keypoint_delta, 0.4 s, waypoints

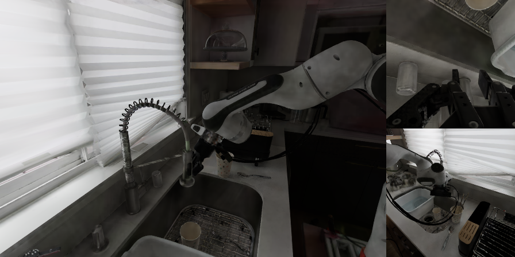R -28 444 630, -53 83 -16, 17 -8 -98, 28. Camera 558, 0 36 93, 100 0 0

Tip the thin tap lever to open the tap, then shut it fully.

R381452580455455438492458442
